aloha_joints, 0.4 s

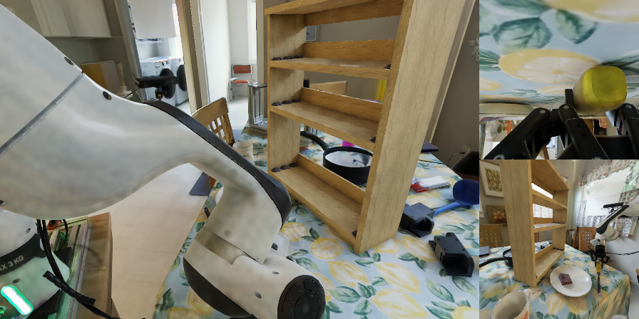R joints -78 46 41 -123 15 123 -138, 421 -115 19, 1 81 -59, -100 1 -1, 32. Camera 297 -529 490, 34 83 -43, 91 -40 -5
[-1.367, 0.799, 0.721, -2.145, 0.262, 2.145, -2.400, 0.38]

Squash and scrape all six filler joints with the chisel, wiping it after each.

[-1.440, 0.595, 0.829, -2.245, 0.359, 2.152, -2.313, 0.00]
